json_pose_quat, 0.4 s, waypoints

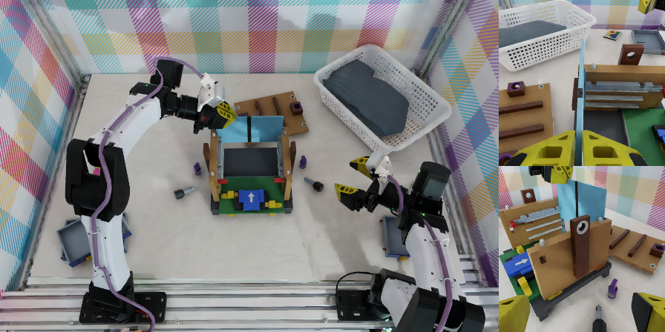R 259 -228 190, 59 78 -21, 80 -60 0, 68. L 422 44 209, 1 -93 -37, -100 -2 1, 4. Camera -159 -6 967, 50 1 -87, -1 -100 -1
{"right": {"position": [0.259, -0.228, 0.190], "rotation": [0.280, -0.695, -0.349, -0.563], "gripper": 0.068}, "left": {"position": [0.422, 0.044, 0.209], "rotation": [0.395, 0.593, -0.579, 0.397], "gripper": 0.004}}

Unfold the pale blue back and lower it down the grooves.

{"right": {"rotation": [0.279, -0.694, -0.350, -0.564], "gripper": 0.069}, "left": {"position": [0.422, 0.044, 0.187], "rotation": [0.396, 0.589, -0.580, 0.401], "gripper": 0.003}}
